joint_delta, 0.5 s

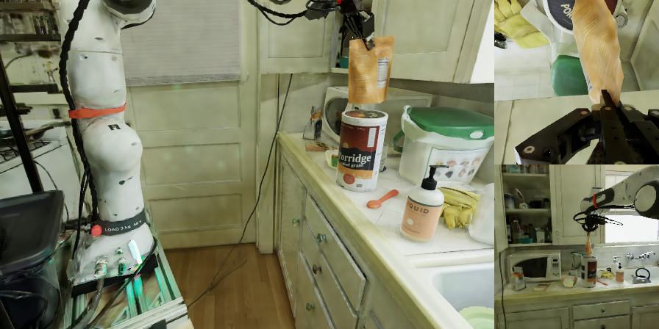R joints 11 2 -22 -89 -5 127 17, 695 -155 435, 54 -21 -81, 44 90 7, 2. Camera 9 -688 396, 44 82 -37, 88 -48 -2

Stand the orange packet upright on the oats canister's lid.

R497523494526497458501498
